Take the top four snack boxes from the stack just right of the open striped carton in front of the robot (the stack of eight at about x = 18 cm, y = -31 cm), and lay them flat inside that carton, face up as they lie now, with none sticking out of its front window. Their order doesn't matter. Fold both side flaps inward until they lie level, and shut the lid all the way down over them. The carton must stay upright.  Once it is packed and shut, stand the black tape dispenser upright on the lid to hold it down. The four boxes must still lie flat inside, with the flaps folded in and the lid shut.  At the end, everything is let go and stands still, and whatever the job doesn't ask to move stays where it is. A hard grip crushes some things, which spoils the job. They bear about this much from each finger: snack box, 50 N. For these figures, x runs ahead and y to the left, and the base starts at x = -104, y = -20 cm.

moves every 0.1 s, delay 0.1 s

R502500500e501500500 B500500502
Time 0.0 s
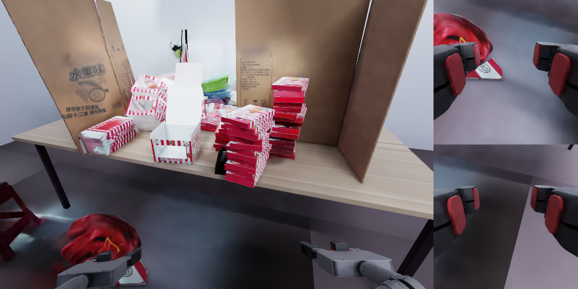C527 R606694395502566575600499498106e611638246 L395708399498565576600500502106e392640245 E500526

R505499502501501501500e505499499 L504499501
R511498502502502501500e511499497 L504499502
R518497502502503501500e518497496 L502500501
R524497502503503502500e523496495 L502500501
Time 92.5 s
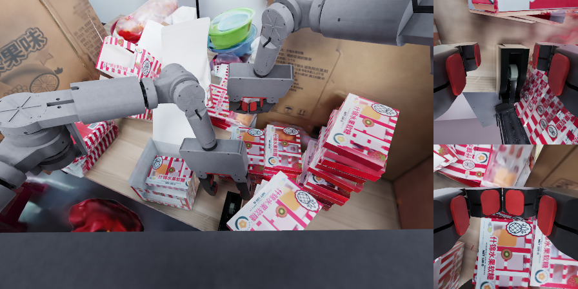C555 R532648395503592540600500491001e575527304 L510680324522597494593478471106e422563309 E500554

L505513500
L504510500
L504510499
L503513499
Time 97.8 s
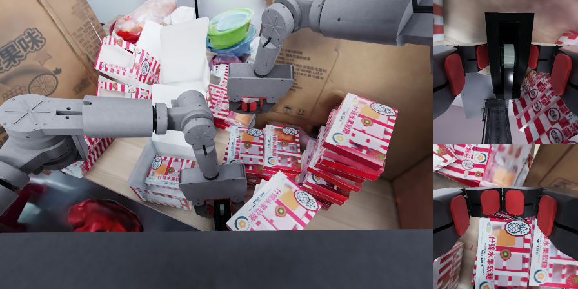C555 R532648395503592540600500491001e575527304 L503690309511599496599489498051e425563308 E500554

L499486503
L499485503
L499486503
L500486502
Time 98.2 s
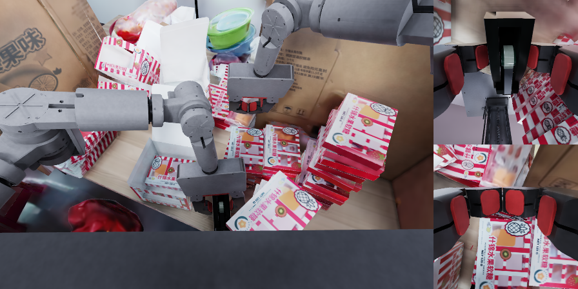C555 R532648395503592540600500491001e575527304 L502685310511599496599489498049e424560309 E500554

L500485501
L500485501
L500485501
L500485500
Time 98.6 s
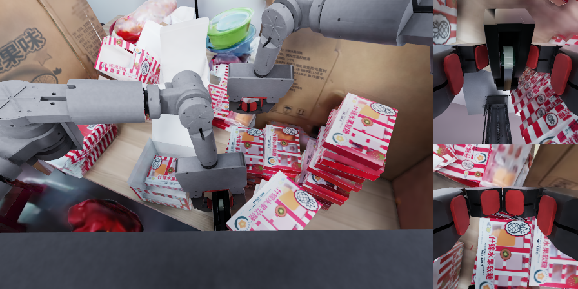C555 R532648395503592540600500491001e575527304 L502679311511599496599489498049e424557309 E500554

L500485500
L500485500
L500485500
L500485500
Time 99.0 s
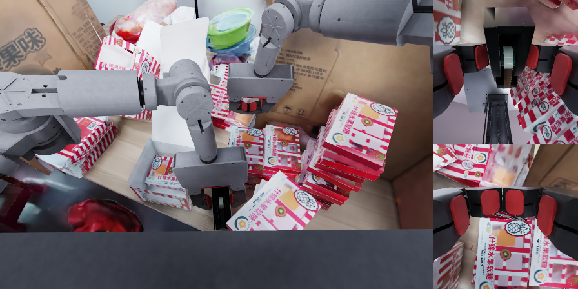C555 R532648395503592540600500491001e575527304 L502673311511599496599489498049e423553309 E500554

L500485500
L500485500
L500485500
L500485500
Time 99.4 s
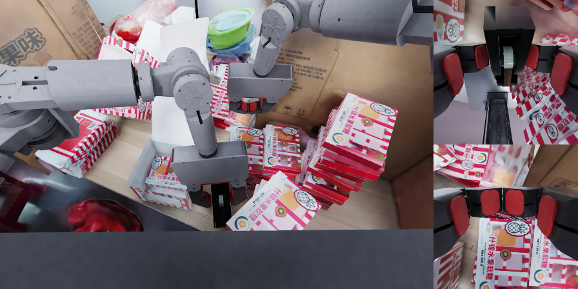C555 R532648395503592540600500491001e575527304 L502667311511599496599489498048e423550309 E500554

L501485500
L501485499
L500485499
L500485500
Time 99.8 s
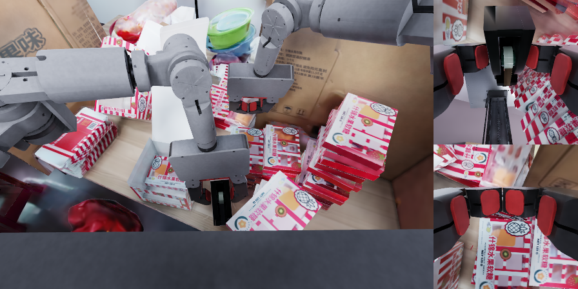C555 R532648395503592540600500491001e575527304 L502662311511599496599489498048e423547309 E500554

L500485500
L500485500
L500486500e500486498
L500486500e501486497
